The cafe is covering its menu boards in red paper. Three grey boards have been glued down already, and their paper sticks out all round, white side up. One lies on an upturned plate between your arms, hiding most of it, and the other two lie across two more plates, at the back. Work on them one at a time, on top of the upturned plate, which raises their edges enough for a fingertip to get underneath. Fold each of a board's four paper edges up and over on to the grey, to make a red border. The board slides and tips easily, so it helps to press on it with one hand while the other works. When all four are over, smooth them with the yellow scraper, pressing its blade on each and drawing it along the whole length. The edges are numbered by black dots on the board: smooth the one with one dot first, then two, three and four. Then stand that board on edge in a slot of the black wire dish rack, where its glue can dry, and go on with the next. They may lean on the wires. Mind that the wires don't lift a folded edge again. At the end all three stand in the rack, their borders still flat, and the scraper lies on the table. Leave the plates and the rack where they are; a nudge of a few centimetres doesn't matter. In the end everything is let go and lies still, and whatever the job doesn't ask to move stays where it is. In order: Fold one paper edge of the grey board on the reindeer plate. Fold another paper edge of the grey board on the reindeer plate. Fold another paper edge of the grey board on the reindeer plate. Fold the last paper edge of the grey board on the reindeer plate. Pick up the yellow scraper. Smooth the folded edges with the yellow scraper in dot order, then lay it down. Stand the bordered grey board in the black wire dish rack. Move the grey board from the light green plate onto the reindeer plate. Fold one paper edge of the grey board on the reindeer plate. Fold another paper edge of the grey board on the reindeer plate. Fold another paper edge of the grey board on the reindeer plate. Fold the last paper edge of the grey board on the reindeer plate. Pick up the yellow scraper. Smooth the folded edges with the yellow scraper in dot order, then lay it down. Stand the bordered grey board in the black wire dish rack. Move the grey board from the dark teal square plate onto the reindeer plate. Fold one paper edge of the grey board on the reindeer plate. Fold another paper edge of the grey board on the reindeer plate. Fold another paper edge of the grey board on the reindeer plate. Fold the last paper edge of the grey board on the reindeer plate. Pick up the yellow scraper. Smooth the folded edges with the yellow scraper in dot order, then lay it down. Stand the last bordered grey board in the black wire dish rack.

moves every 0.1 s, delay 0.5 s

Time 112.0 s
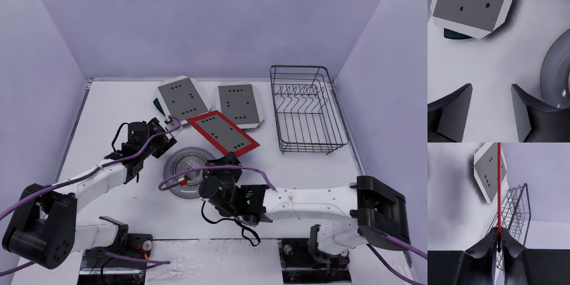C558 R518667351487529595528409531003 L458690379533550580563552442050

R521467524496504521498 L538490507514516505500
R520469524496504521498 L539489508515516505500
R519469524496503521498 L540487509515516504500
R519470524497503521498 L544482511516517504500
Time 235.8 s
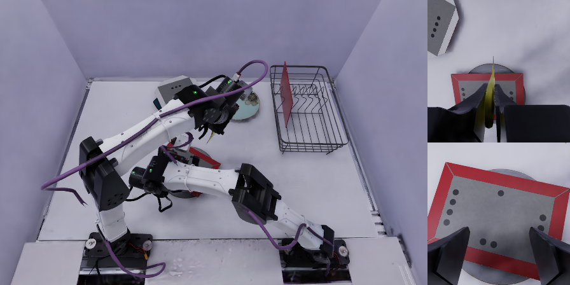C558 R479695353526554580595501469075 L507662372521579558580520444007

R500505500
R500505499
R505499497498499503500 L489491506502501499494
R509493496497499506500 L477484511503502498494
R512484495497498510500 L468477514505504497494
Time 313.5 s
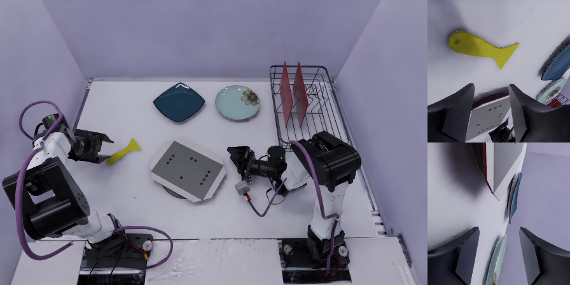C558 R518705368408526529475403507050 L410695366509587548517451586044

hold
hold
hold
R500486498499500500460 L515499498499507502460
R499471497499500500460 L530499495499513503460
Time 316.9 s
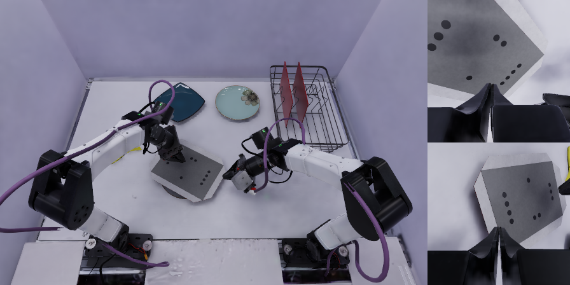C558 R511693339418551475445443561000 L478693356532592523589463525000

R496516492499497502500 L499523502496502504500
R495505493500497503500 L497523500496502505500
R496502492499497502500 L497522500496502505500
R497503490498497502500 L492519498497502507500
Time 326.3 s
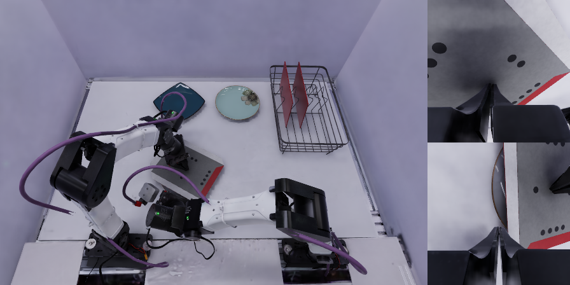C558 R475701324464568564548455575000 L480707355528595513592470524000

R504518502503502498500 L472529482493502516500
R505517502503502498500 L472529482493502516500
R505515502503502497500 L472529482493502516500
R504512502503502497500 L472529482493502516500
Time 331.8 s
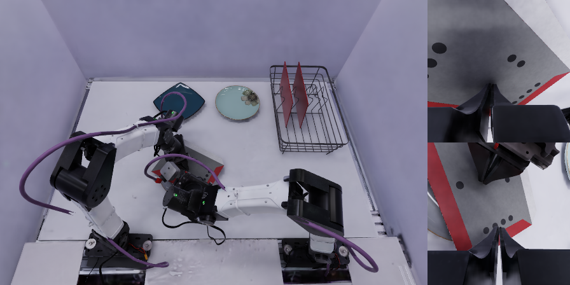C558 R491696341480554582561441554000 L480707355528595513592470524000

L472529482493502516500
L472529482493502516500
L472529482493502516500
L472529482493502516500
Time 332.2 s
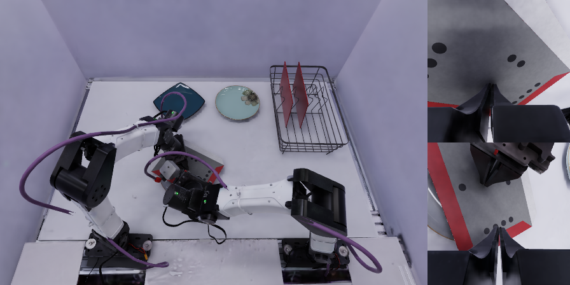C558 R490693341477555581561444556000 L480707355528595513592470524000

R509503507493498503500 L472529481493502516500
R518504514487495507500 L472529482493502516500
R524503519481493511500 L472529482493502516500
R521498519479491514500 L472529482493502516500
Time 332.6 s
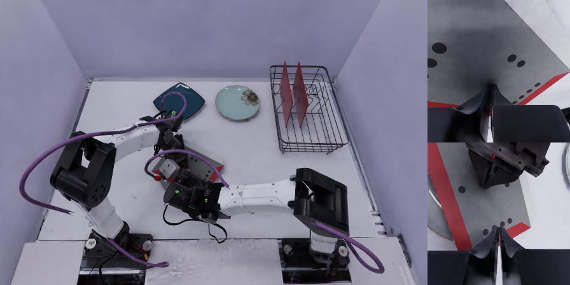C558 R490693342477555580561444556000 L480707355528595513592470524000

R509496513477488515500 L472529482493502516500
R504499508476485514500 L472529482493502516500
R502503506474483512500 L472529482493502516500
R503504505473483511500 L472529481493502516500
R501501507473483511500 L472529482493502516500
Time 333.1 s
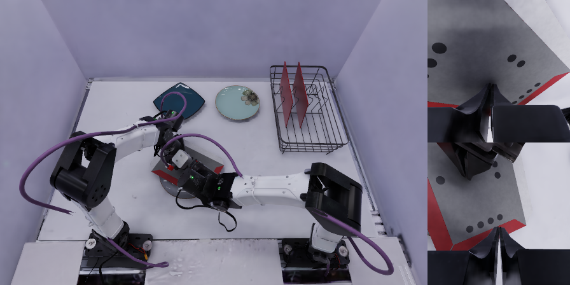C558 R499694349473564572564457563000 L480707355528595513592470524000

R497495510473483512500 L472529482493502516500
R494497513473483511500 L472529482493502516500
R496505513471482509500 L472529482493502516500
R497510510469482509500 L472529482493502516500
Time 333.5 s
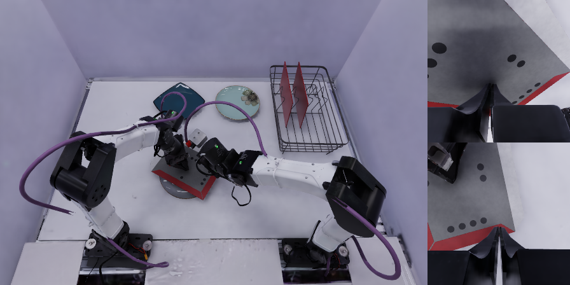C558 R504694356459574553563481575000 L480707355528595513592470524000

R497509507469483510500 L472529482493502516500
R496507504469484511500 L472529482493502516500
R495505501468484511500 L472529482493502516500
R493504498468485512500 L472529481493502516500
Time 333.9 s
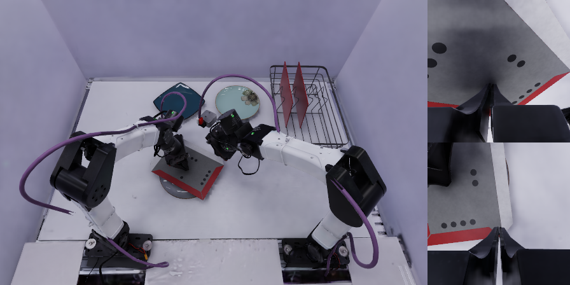C558 R505691366446577533557504582000 L480707355528595513592470524000

R493504495467485512500 L472529482493502516500
R495511488470487511500 L472529482493502516500
R495516484473489510500 L472529482493502516500
R497524478479492507500 L472529482493502516500
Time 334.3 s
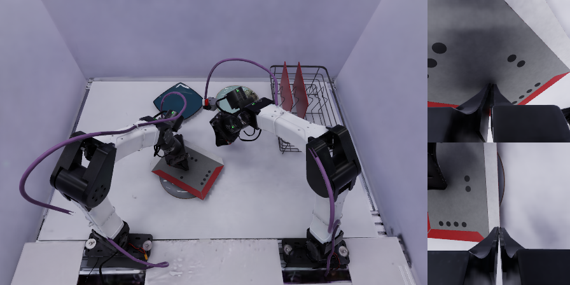C558 R506692375438578509547529583000 L480707355528595513592470524000

R495526480484494505500 L472529482493502516500
R495524484489496504500 L472529481493502516500
R495518486491497504500 L472529482493502516500
R496521488492498504500 L472529482493502516500
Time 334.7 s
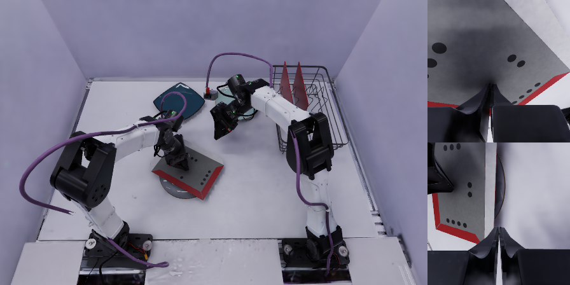C558 R505696380432572486536550579000 L480707355528595513592470524000

R495521490493498504500 L472529482493502516500
R495522491494498503500 L472529482493502516500
R496521491494498503500 L472529482493502516500
R496519491494498503500 L472529481493502516500
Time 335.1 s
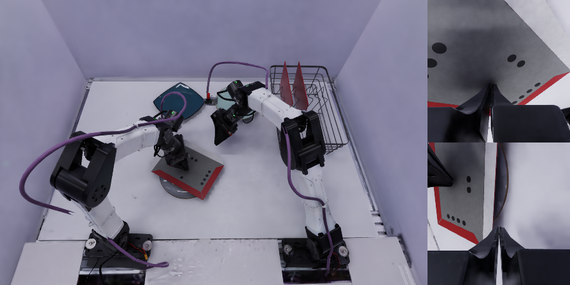C558 R505700378431569479533556576000 L480707355528595513592470524000

R496519490493498503500 L472529482493502516500
R496519491493498503500 L472529482493502516500
R496519490493498503500 L472529482493502516500
R497516489493498503500 L472529482493502516500
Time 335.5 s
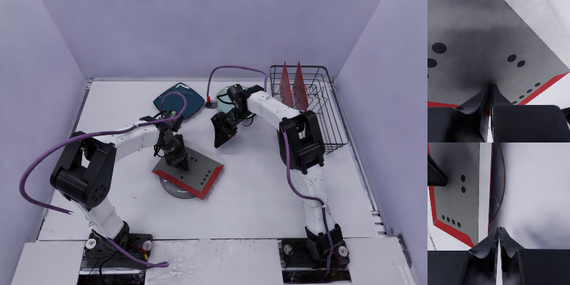C558 R504705377431569478533557576000 L480707355528595513592470524000

R497512489493499503500 L472529481493502516500
R496509490493499503500 L472529482493502516500
R496508490493499503500 L472529482493502516500
R496507490493499503500 L472529482493502516500
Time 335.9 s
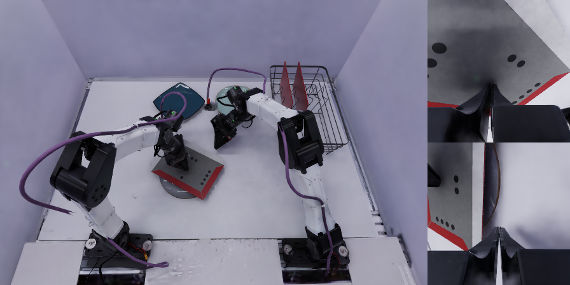C558 R504708378431569478532557576000 L480707355528595513592470524000

R496507490493499502500 L472529482493502516500
R497507490493499502500 L472529482493502516500
R498506492495499501500 L472529482493502516500
R499502493496499500500 L472529482493502516500
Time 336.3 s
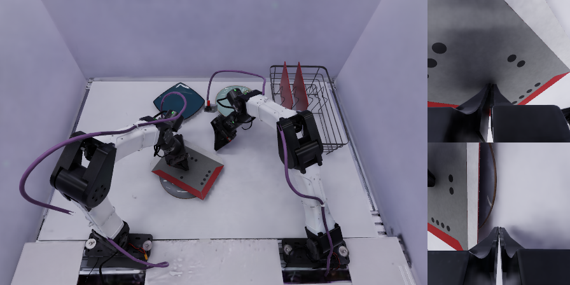C558 R504709378431569478532557576000 L480707355528595513592470524000

R500498496 L472529482493502516500
R500498497 L472529481493502516500
R500498499 L472529481493502516500
L472529482493502516500
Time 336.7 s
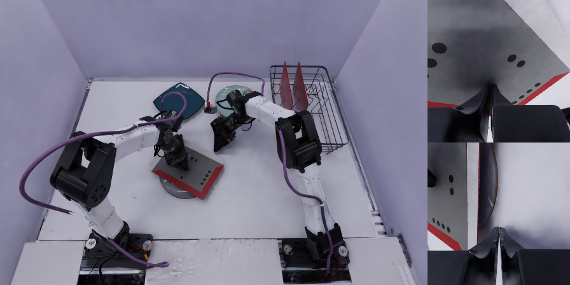C558 R504711376429566475530560574000 L480707355528595513592470524000

R499498501 L472529482493502516500
R499499502 L472529481493502516500
R499499503 L472529481493502516500
R499499503 L472529482493502516500
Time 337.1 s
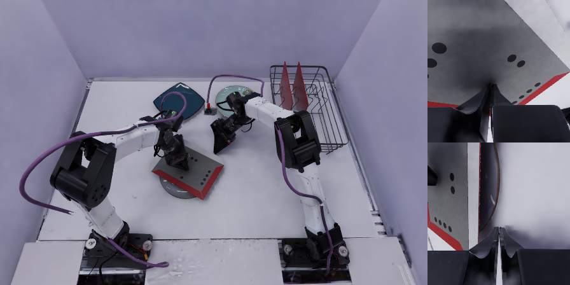C558 R504711375429565473530562572000 L480707355528595513592470524000

R499499503 L472529481493502516500
L472529482493502516500
L472529482493502516500
L472529482493502516500
L472529482493502516500
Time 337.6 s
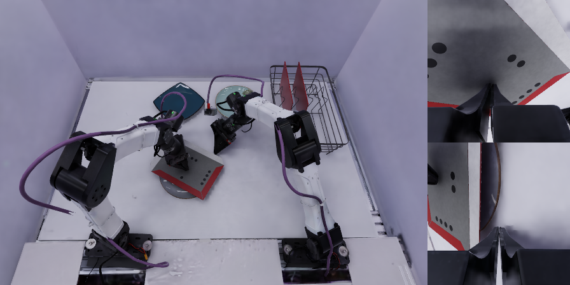C558 R504711375429566473530562572000 L480707355528595513592470524000

R499502495499499499500 L472529482493502516500
R498502489498498497500 L472529482493502516500
R497501485496498497500 L472529481493502516500
R495500481495497497500 L472529481493502516500
R495493484493498504500 L472529482493502516500
R495485489490500510500 L472529482493502516500
R496478493489502515500 L472529482493502516500
R496475494488502517500 L472529482493502516500
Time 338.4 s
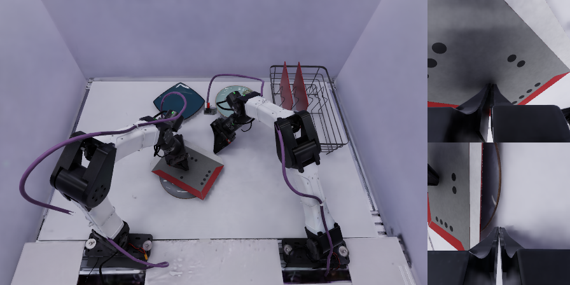C558 R503710374430566473530562572000 L480707355528595513592470524000

R496476491488502515500 L472529482493502516500
R494479487488500511500 L472529482493502516500
R493485482489499507500 L472529482493502516500
R492488478489498504500 L472528482493502516500
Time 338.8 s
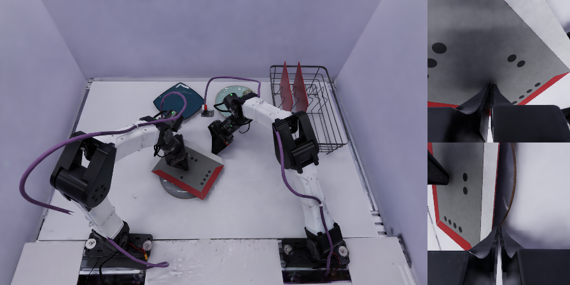C558 R501709371428561468526567570000 L480707355528595513592470524000

R492493476491497500500 L472529482493502516500
R491496472491495497500 L472529482493502516500
R491502471493494493500 L472529482493502516500
R493507473496494490500 L472529482493502516500
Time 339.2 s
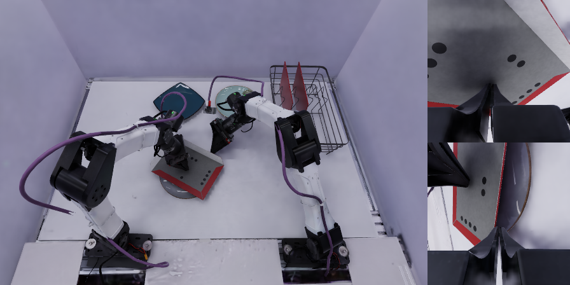C558 R500704370422551465519574564000 L480707355528595513592470524000

R497515481502494486500 L472529482493502516500
R502522488507495483500 L472529482493502516500
R504512493503498490500 L472529482493502516500
R504499497497501499500 L472529482493502516500
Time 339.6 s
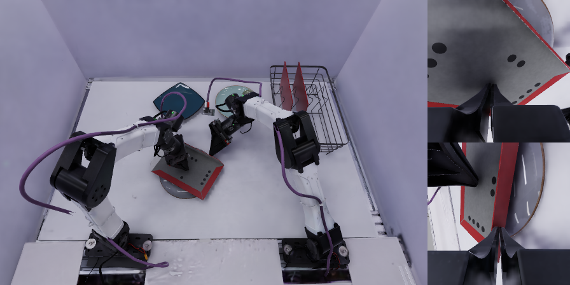C558 R498703366423550460518577562000 L480707355528595513592470524000

R504491498493503505500 L472529482493502516500
R504484499490504509500 L472529482493502516500
R503478497491503508500 L479522486495501512500
R504474497493503506500 L486514491497501508500
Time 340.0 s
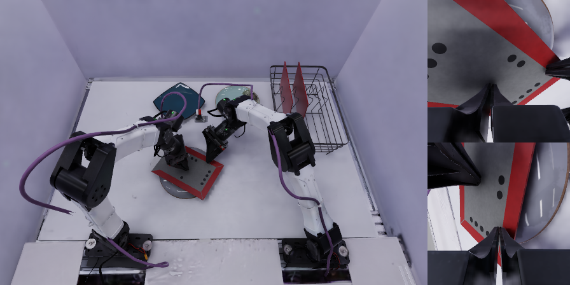C558 R497705362429556457520574564000 L480707355528595513592470524000

R503471497495501503500 L493507496498500504500
R501466497498501502500 L500501500500500500500
R500468499502499502500 L499493500
R501475497504498501500 L499488500
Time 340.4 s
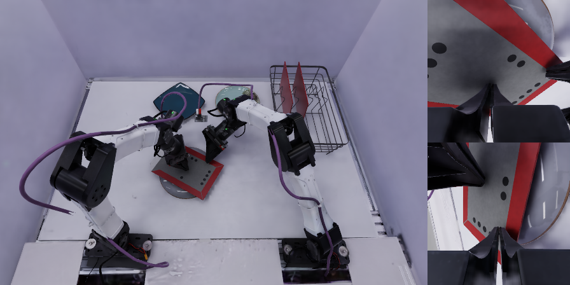C558 R496704362427553456518576562000 L480707355528595513592470524000

R502477497505497501500 L498483500
R501479498507497500500 L498480501
R502480499507497500500 L498478502
R502482499508497499500 L498479501
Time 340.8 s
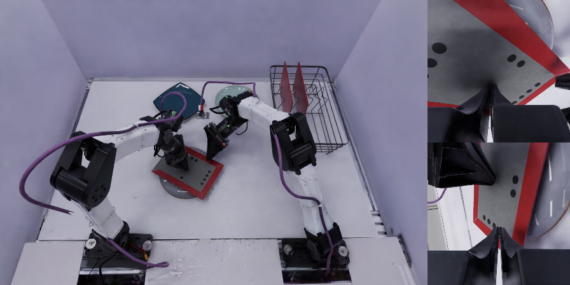C558 R497700362426550455518579559000 L480707355528595513592470524000

R502482498508497499500 L499479501
R501483497508497498500 L499479501
R501483497508497498500 L499479501
R500481497507497499500 L499481501
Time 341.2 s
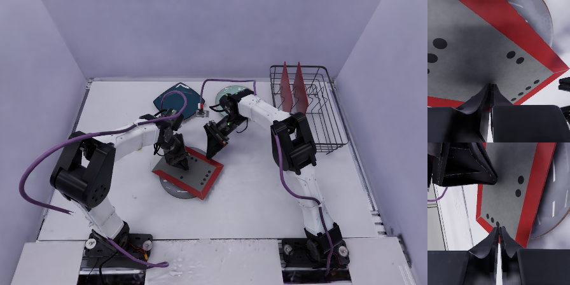C558 R497698362426550455516578560000 L479705355527595511593471524000

R501480498506498500500 L499484501
R501480498505499500500 L499487501
R501482498505499500500 L499488501
R501483498504499500500 L499488501
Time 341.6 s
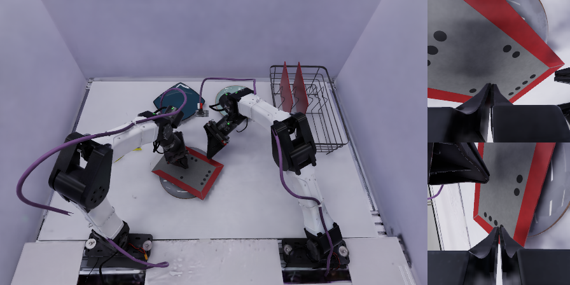C558 R497698362428553455516576563000 L479702355527596511593471524000

R500489498 L499488502
R500497498 L499490502
R500504499 L499493502
R500505500
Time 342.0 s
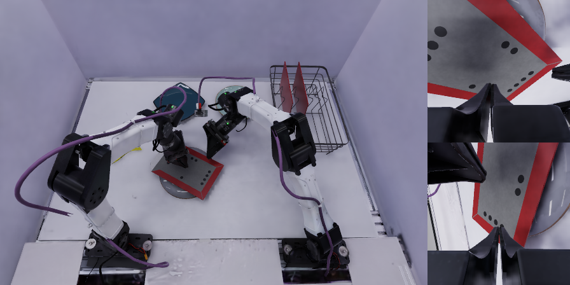C558 R497696362429555456516574566000 L479701355527596511593471524000

R500505501
R500504501 L499502500
R500504501
R500504501
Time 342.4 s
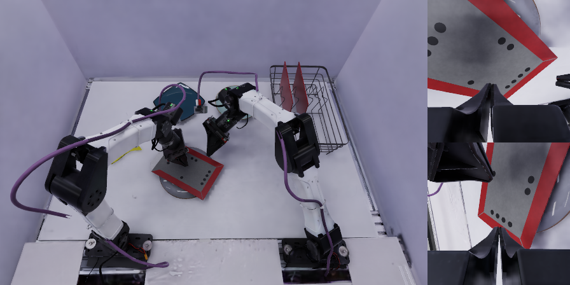C558 R497692361429556457515572568000 L480698355528595513592470524000

R500504501
R500504500
R500505500
R500505500
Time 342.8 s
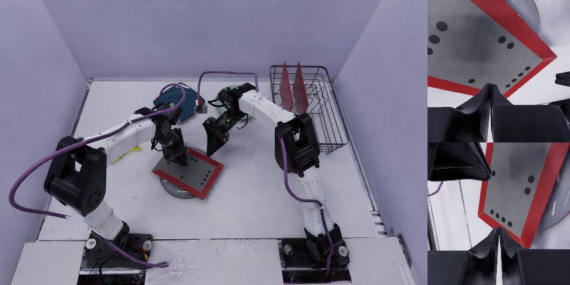C558 R498692361429556457515572568000 L479697355527595513593470523000

R500505500
R500504500
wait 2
R499499500507496499500 L491491507502503498500
R499500500514492497500 L482481513504506495500
R499499501514493497500 L483481513504505495500
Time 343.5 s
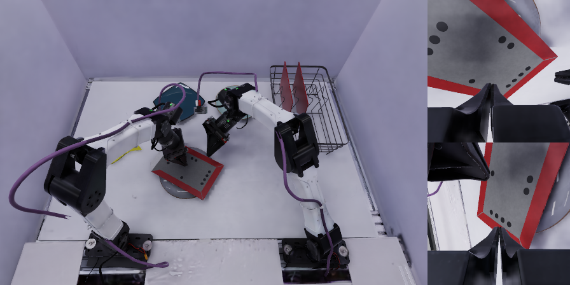C558 R497693361429556457515572568000 L479698355527595513593470523000

R497497500517491495500 L478482516507510492500
R497494501519490495500 L475486515508515489500
R498491503518491496500 L479488512507515489500
R496489502520489496500 L480491514509517487500
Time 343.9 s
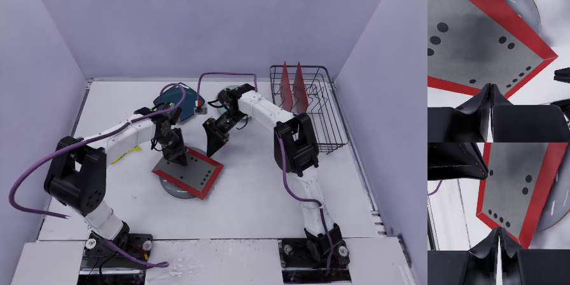C558 R498694362430557457514570570000 L477697357528595514593470521000

R494487501522488495500 L487492513511521486500
R491485500525486494500 L491494512512525484500
R487482498526485493500 L491497513513526483500
R484479498527484493500 L490500514512527483500
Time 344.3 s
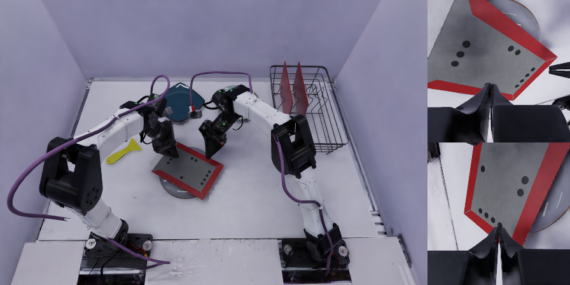C558 R496697361437566459510559580000 L468694363534592517592463513000

R483477500527484494500 L491501513511529482500
R482477499527485494500 L489500513511529482500
R482480498527485493500 L487499509509529482500
R481482497527486492500 L486498505508529482500
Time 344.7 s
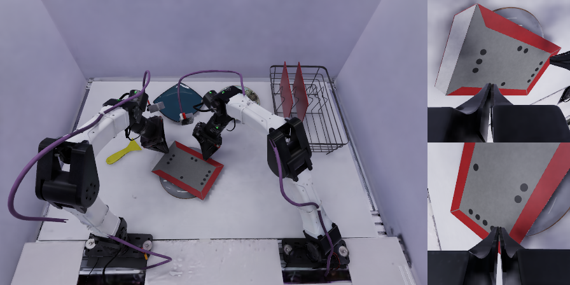C558 R493698360447576463502545589000 L461692366546587519588454494000

R478482497527486493500 L486498504507530481500
R481490499524489494500 L490504500505526483500
R485500501521491494500 L494511496503521484500
R493514506515496496500 L501522490500514487500
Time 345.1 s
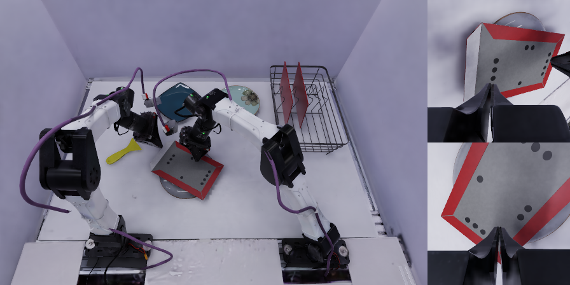C558 R486696357456585472489526596000 L456694372559580516580447471000

R497524510511499498500 L505529490499508489500
R501527511506501499500 L507535492498504491500
R498517512505501500500 L507541493498501492500
R494508512505501502500 L506531494497500493500
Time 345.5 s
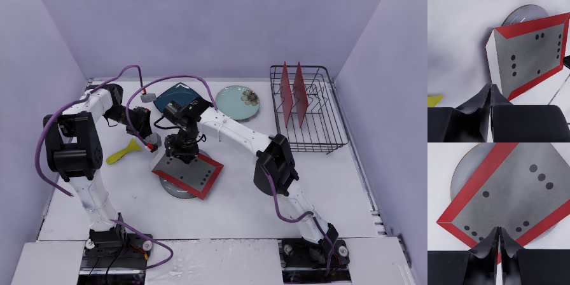C558 R478693352466593486473504596000 L448697377570571506562444446000

R495511511503501501500 L506519495498499493500
R497517509502501499500 L506506497499499493500
R498521508501501498500 L506501495498499493500
R502522506500501496500 L506501493497499493500
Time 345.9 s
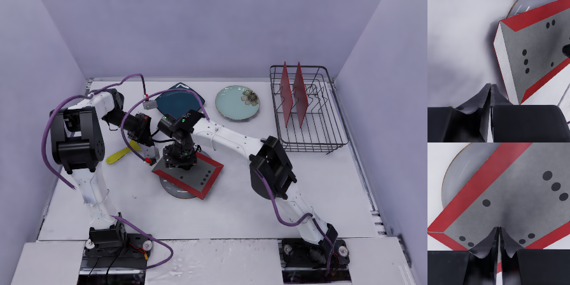C558 R478702352471595489470502595000 L448706376572569500556442441000

R506521504500501495500 L506500492496499493500
R510526501499501493500 L505501492496499494500
R514530499498501492500 L504501494496499496500
R516534498497501490500 L503501495497499497500
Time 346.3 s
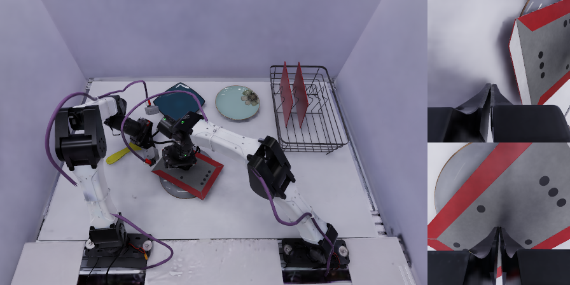C558 R478706352472595488470503595000 L448711377572569501555443440000

R516534497497501490500 L502500496
R518537497497501489500 L501499497
R519539496496501489500
R520542494495501488500
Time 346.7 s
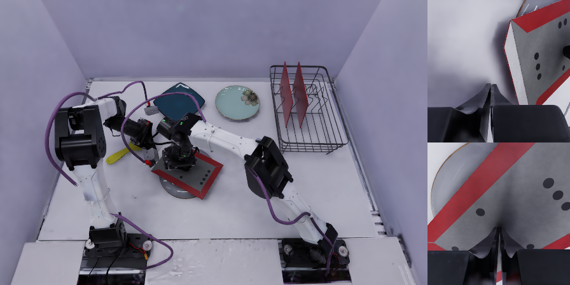C558 R477706352472595488470503595000 L449711376576565501553439441000

R522544493495501487500
R523547493495501486500
R524548492494501486500
R524548492494501486500
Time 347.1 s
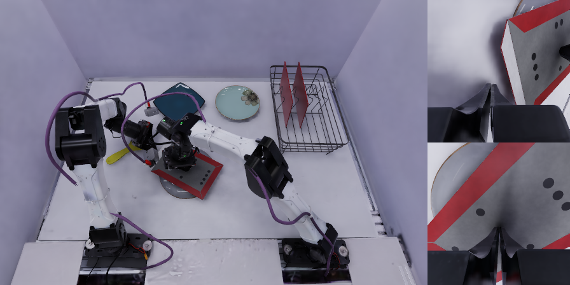C558 R477706352472595488470503595000 L450711375577564500552437442000

R524548492494501486500
R524548492494501486500
R524548492494501486500
R524548492494501486500
R524548492494501486500
R524548492494501486500
R524548492494501486500
R524548492494501486500 L502501497499502502500
R524548492494501486500 L505501493497504503500
R524548492494501486500 L509500490496505503500
R524548492494501486500 L512500489496505502500
R524548492494501486500 L511492493496501496500
R524548492494501486500 L508485496496496489500
R524548492494501486500 L506478500496493485500
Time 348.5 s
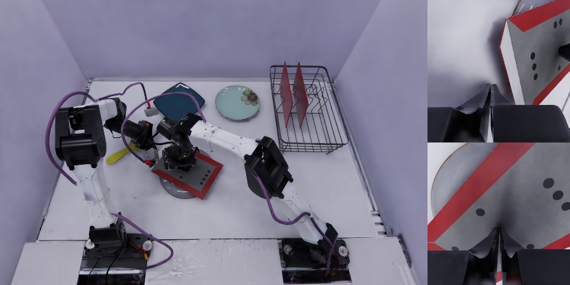C558 R477706352472595488470503595000 L450711374577564499552437442000

R524548492494501486500 L506474502496491481500
R524548492494501486500 L510476499495493484500
R524548492494501486500 L515479496495497487500
R523548492494501486500 L520484492495501491500
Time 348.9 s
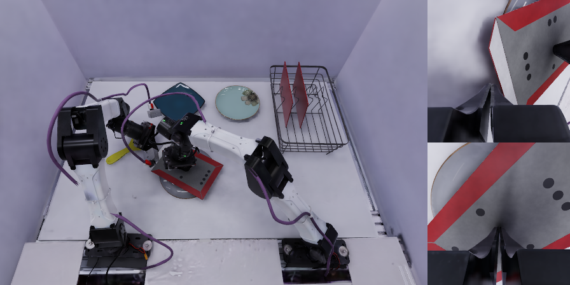C558 R477706352472595488470503595000 L453710372578563495550434444000

R523548492494501486500 L521488490495503494500
R523548492494501486500 L522492487495506497500
R523548492494501486500 L524496486496508499500
R523548492494501486500 L521501487498510503500
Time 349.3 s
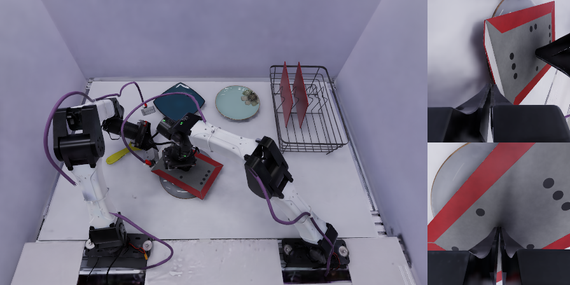C558 R477706352472595488470503595000 L453705372585552499545426450000

R523548492494501486500 L518507489501511506500
R523548492494501486500 L512515493504513511500
R523548492494501486500 L506522497507514515500
R523548492494501486500 L501512500505507509500
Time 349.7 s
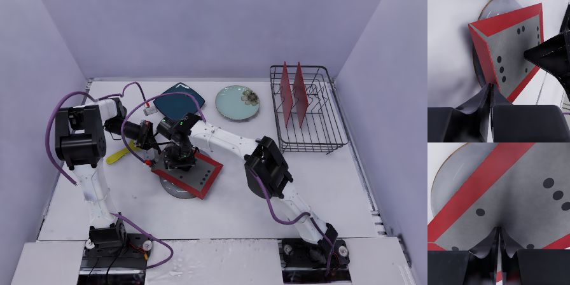C558 R477706352472595488470503595000 L456703369586550495542423452000

R523548493494501486500 L497500503501499501500
R523548493494501487500 L495491504498494494500
R522548492494501487500 L496484503495491490500
R517536495496501490500 L497477502496492490500
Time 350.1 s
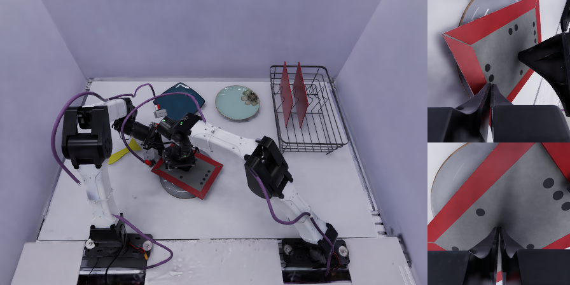C558 R477706352472595488470503595000 L462705366583554485540425448000

R512524497497501493500 L500473501497495493500
R506513499499500496500 L502471500499499496500
R501501501500500499500 L502467502
R501487501 L495470507506501503500
